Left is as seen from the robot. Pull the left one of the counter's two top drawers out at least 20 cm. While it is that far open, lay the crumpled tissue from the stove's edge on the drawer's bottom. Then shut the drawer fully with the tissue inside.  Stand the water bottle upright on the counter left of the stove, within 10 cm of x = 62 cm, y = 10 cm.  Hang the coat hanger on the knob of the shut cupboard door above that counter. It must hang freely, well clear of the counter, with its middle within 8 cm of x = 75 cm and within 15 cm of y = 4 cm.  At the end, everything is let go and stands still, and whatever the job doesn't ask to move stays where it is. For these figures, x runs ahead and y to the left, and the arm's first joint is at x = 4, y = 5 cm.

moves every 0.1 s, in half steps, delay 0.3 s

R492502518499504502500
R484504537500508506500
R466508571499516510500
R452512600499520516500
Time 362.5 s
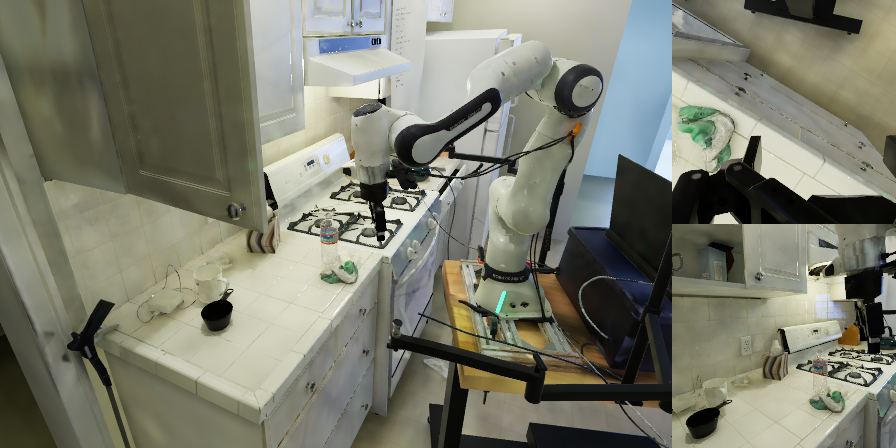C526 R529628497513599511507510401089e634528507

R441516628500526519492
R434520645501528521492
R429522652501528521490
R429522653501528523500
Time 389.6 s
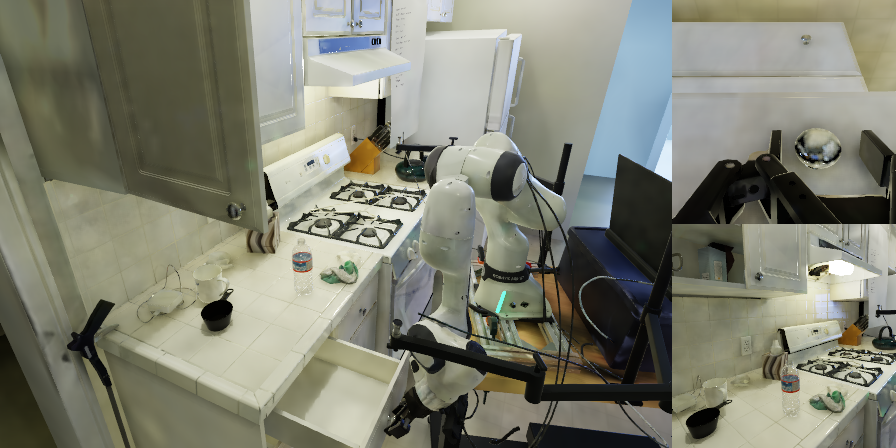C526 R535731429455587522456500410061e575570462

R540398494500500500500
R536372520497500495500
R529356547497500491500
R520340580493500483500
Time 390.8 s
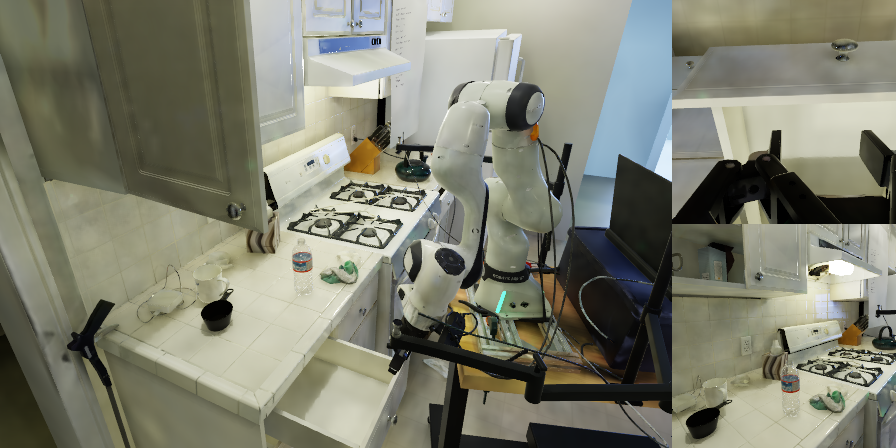C526 R537691445477597512452500412061e593538492

R488448673492516493500
R484454670492516493500
R481456666492516491500
R480458664492518491500
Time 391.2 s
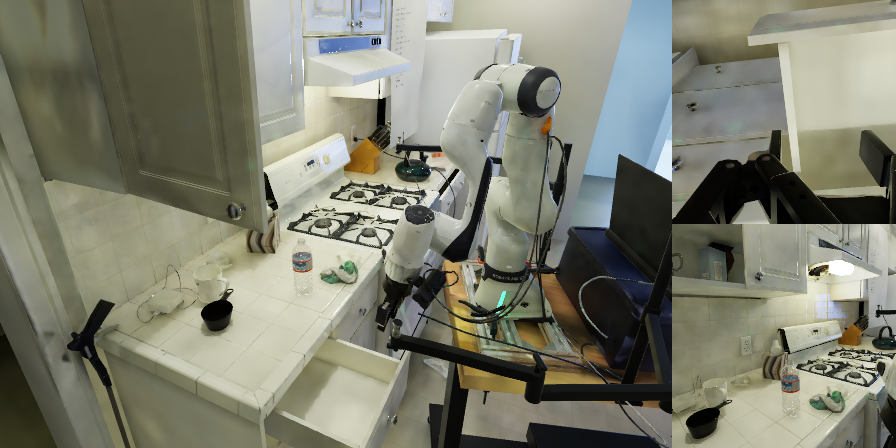C526 R533680470485598509445500416061e607531504

R481458662493518489500
R481460660494518487500
R476460656494520487500
R472464655494522487500
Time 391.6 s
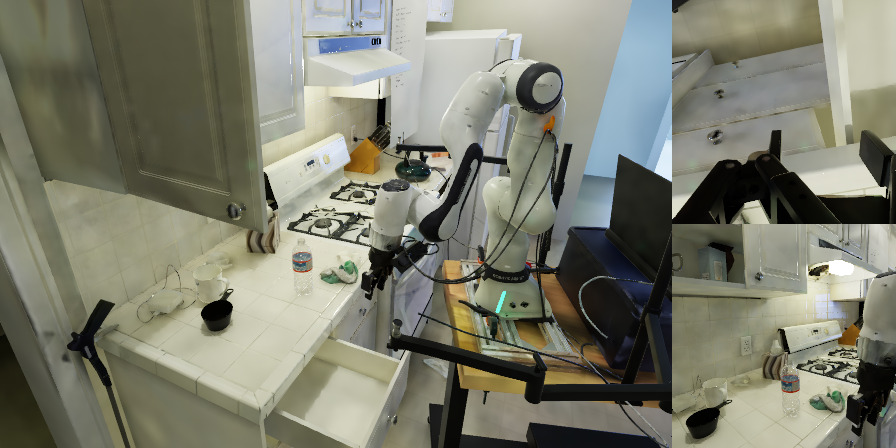C526 R527674496489599506437498422061e613529510

R472468657494524487500
R472478657494528487508
R471490659494532487508
R471506659496538488516
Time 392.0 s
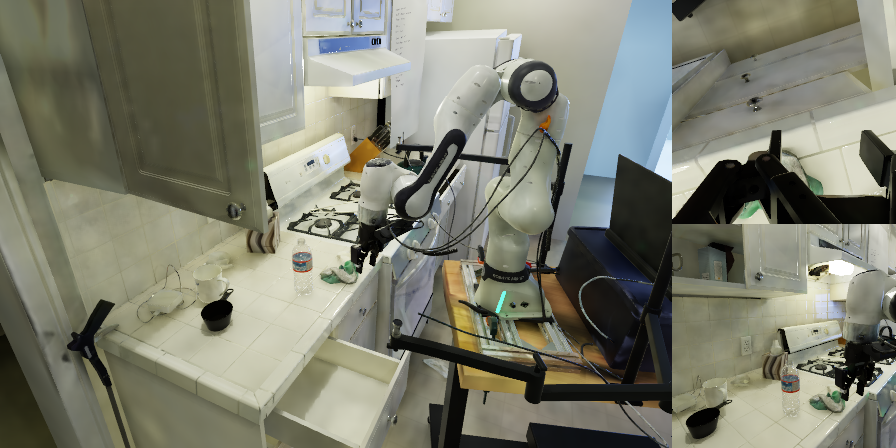C526 R522668521494600503429497429061e615529515

R473520660497544489510
R475528646497544489514
R479532630499542491507
R483528597499532491509
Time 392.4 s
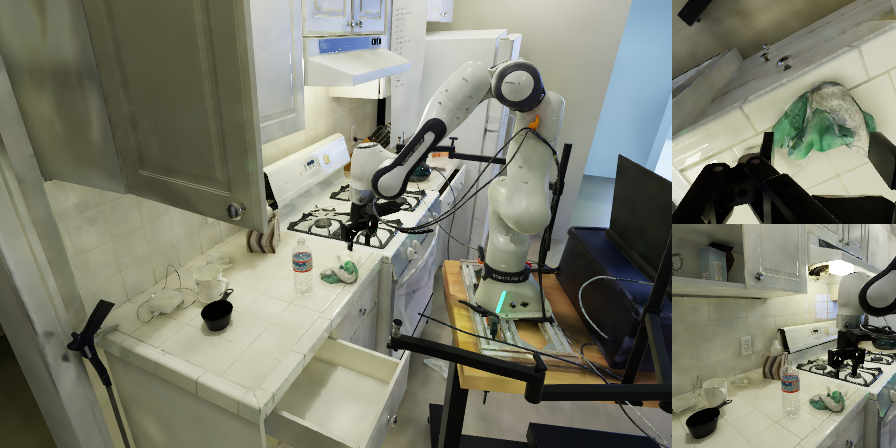C526 R518665546496600500418497443076e611530519

R487522572499524491500
R492516537498516493500
R495508515498510493500
R500504500498506493500
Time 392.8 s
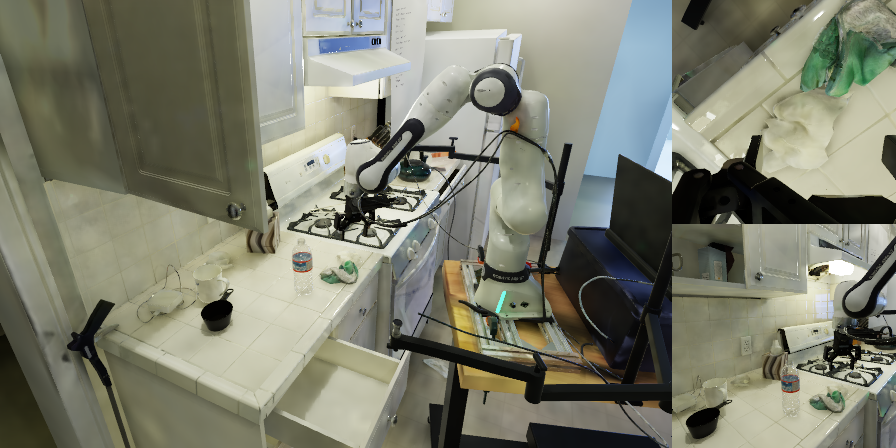C526 R515668566497600501408498460088e601533522

R503502497498504493500
R504502495497504495500
R506502494497504495500
R504502495499504496500
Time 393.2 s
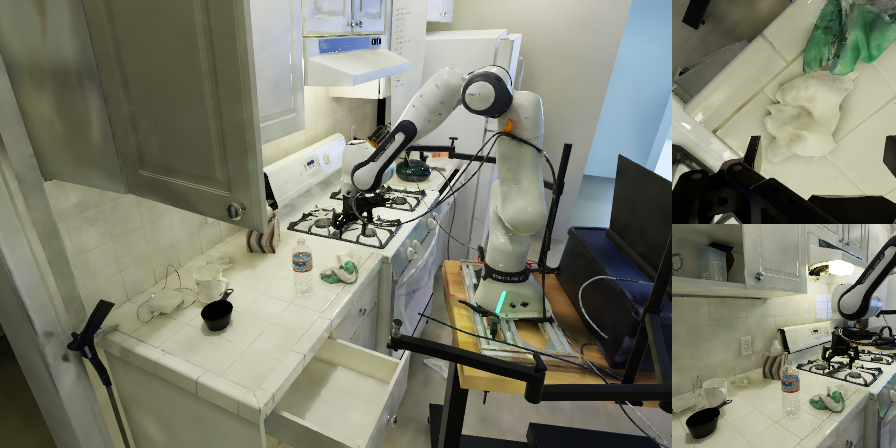C526 R513669570498600501407498463089e598534523

R503502497
hold
hold
hold
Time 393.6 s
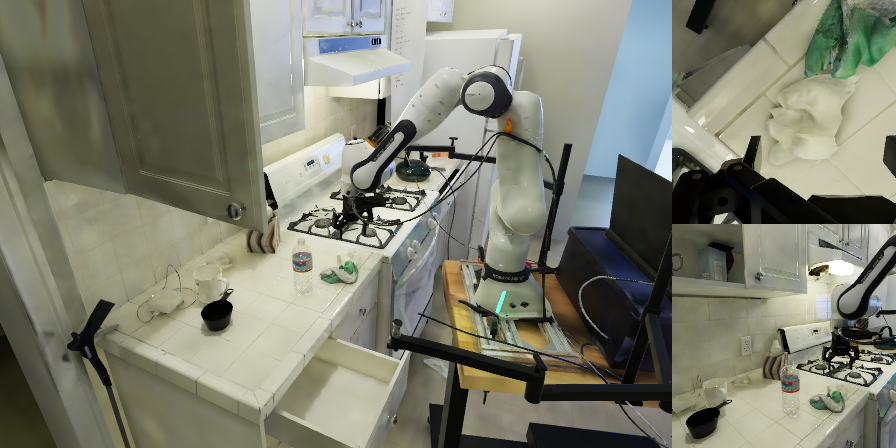C526 R514669569499600500407499464089e597534523

hold
hold
hold
R498520506
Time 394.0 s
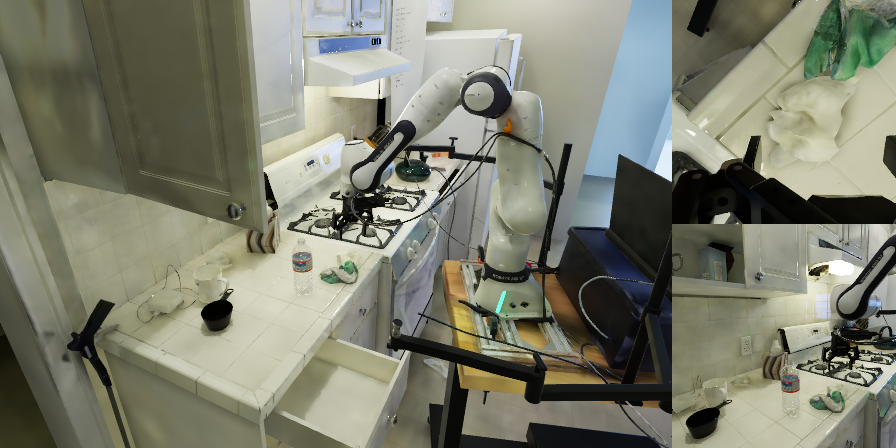C526 R514670569500600500406500465089e597534523

R497540510
R492572516
R486596523
R484606522
R485606520499500504500
R485590514
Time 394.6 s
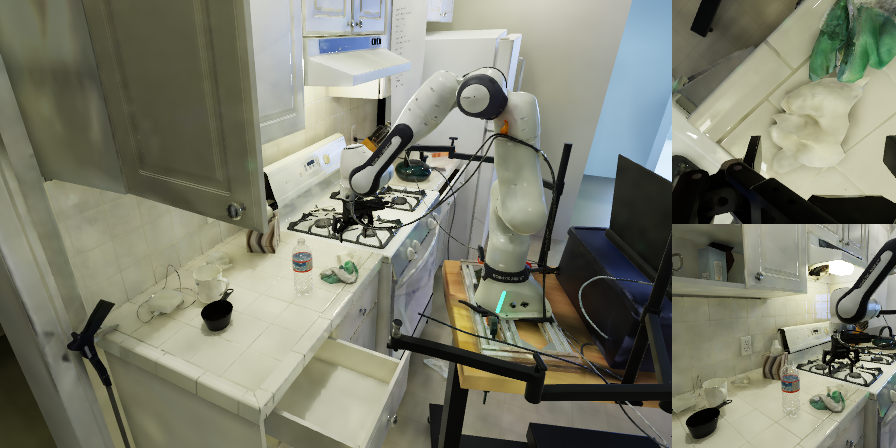C526 R514674570502600500406502466089e593536523

R486572510
R485544506498498506500
R486522504498498506500
R489506503498496506500
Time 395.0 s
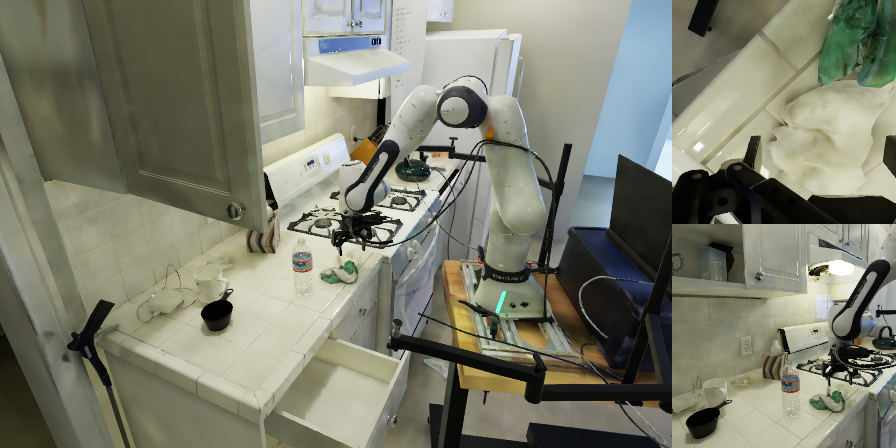C526 R514689572503600501406503467089e583542525

R489500503498496508500
R491500501498498508500
R494500500498498506500
hold
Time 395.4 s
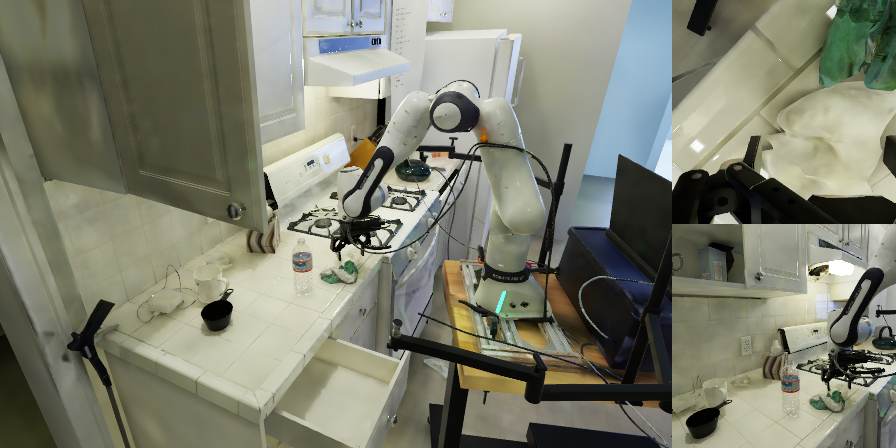C526 R513693572503600501406503467089e579545526

hold
hold
hold
R503502499
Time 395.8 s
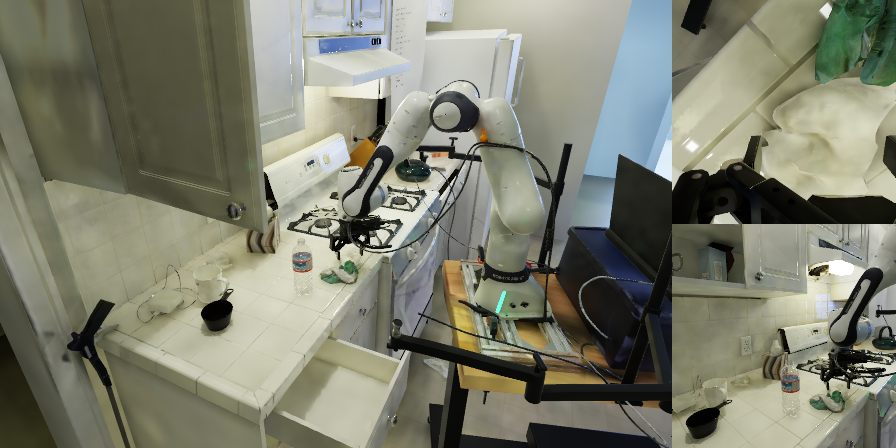C526 R512693572501600500406501466089e579545527

R504502499
R504502499
R504502499
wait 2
R501498498500500500460
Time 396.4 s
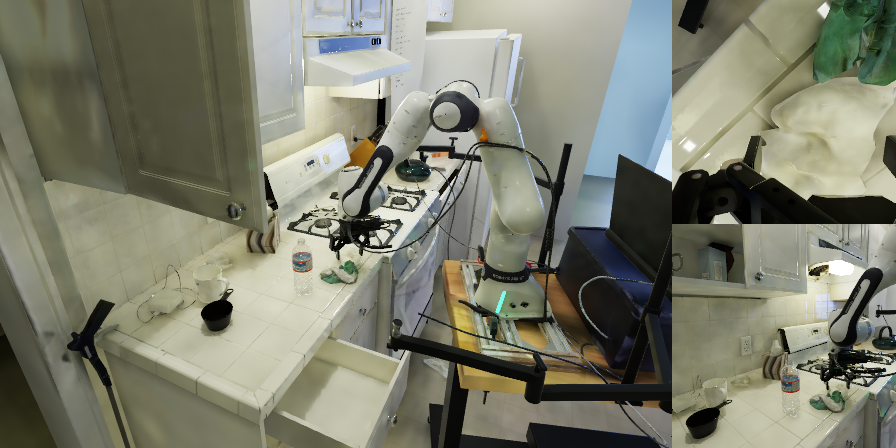C526 R512693572500600500406500466089e579545527

R500498500500500500460
R500498500500500500460
R500498500500500500460
R500498500500500500460
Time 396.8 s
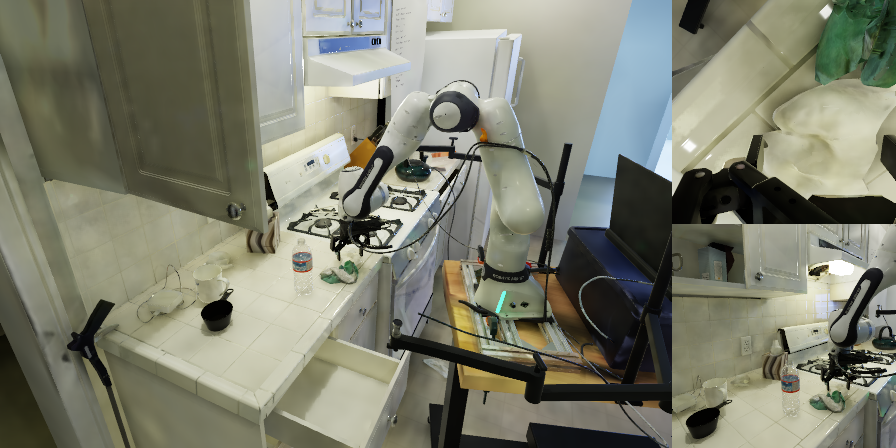C526 R512693572501600500406500466081e579545527

R500498500500500500460
R500498500500500500460
R500498500500500500463
R500498500500500500472
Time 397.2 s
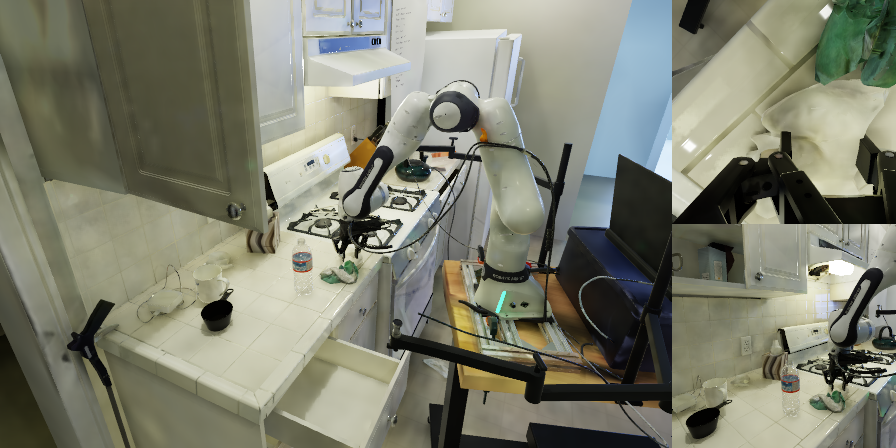C526 R512693572501600500406500466043e579545527

R500498500500500500473
R500498500500500500473
R500498500500500500473
hold
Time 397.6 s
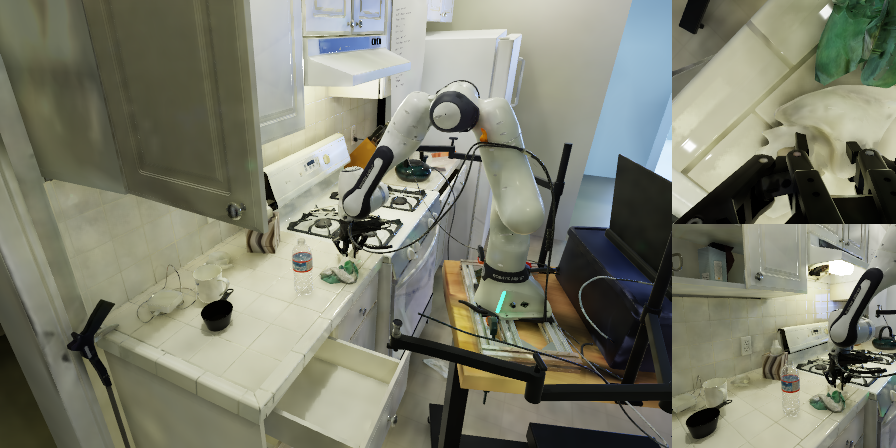C526 R512693572501600500406500466028e579545527

hold
hold
hold
hold
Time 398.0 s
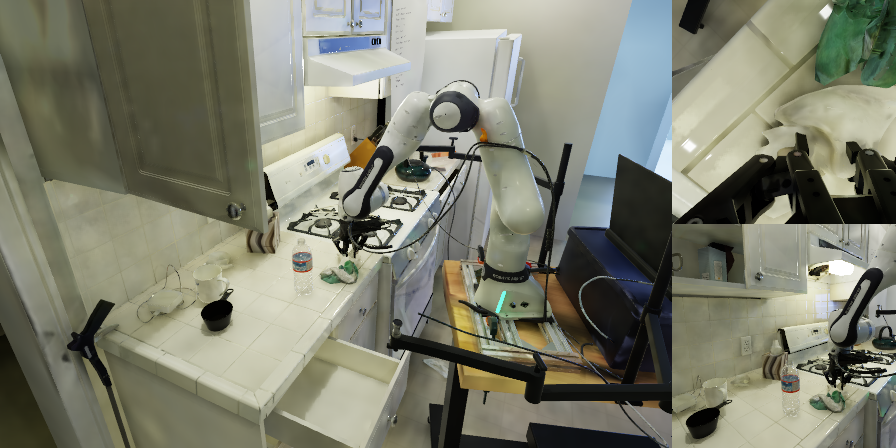C526 R512693572501600500406500466027e579545527

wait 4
R501478498
R503454499
R503412499
R508378496
R511364485501496498490
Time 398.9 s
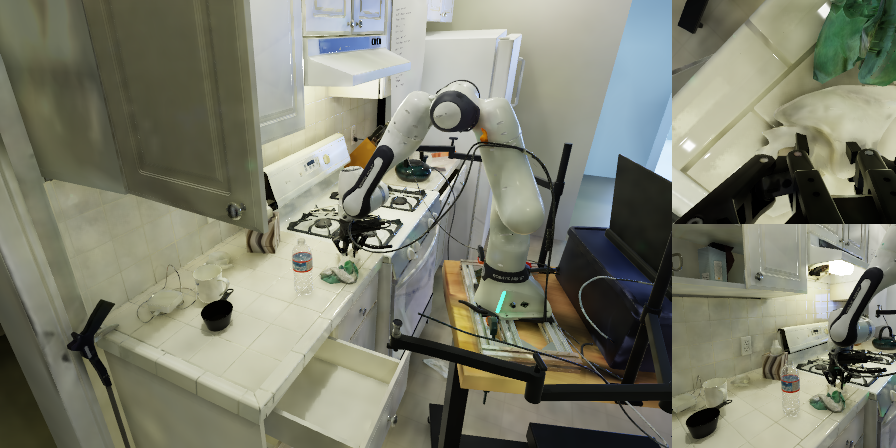C526 R512692572500600500406500466027e581544526

R514362471501492498490
R521386444501480498490
R526412422501470496490
R532446389501454496490
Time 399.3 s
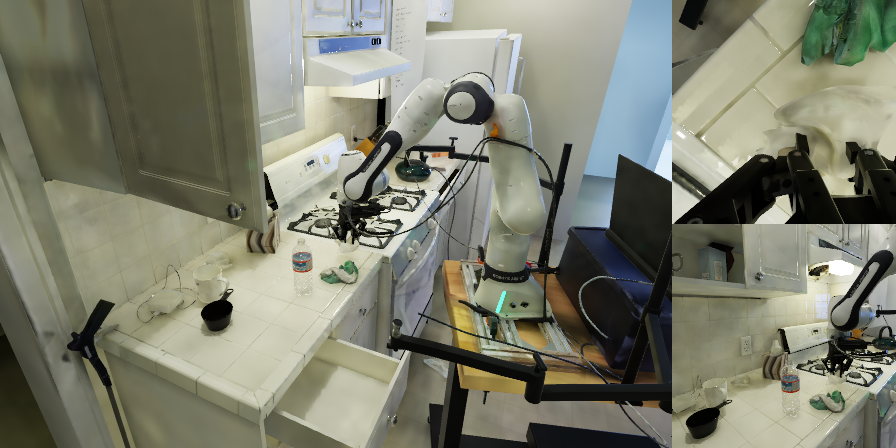C526 R511677573499600500407499463027e589538524

R534472364501438496490
R533492340501428496490
R533504330503426497490
R522512328503434497490
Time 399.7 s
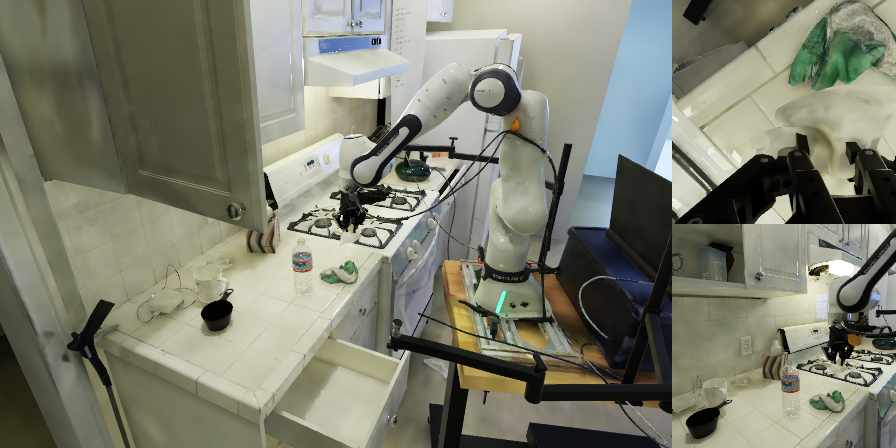C526 R512663561498600499414498448027e602532521

R513518332504442499490
R501526336504454501490
R493534340504462501490
R484542343504474501490
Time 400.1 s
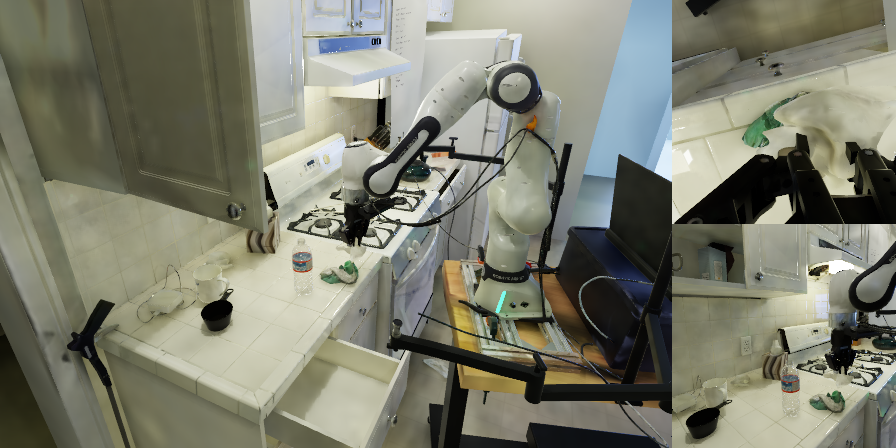C526 R515663534501600498437499422027e609530517

R476548343504486501490
R466558341
R460564340
R452566337
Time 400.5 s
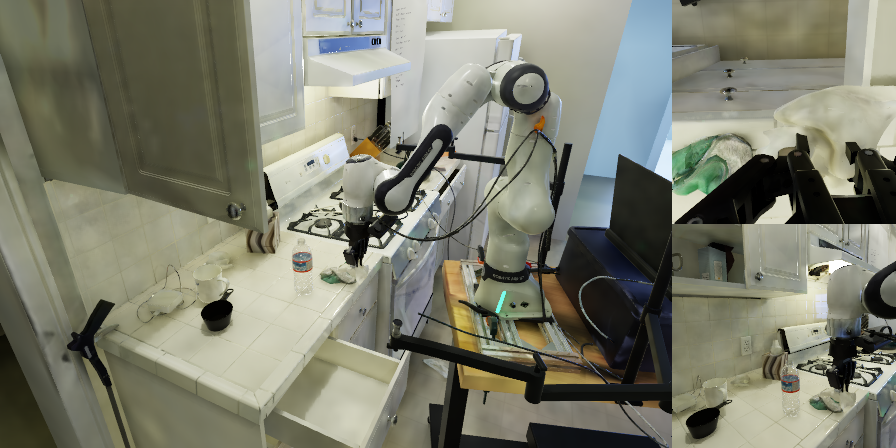C526 R515667508500600499454499411027e608530512

R447568335
R443568334
R442570336
R444566349
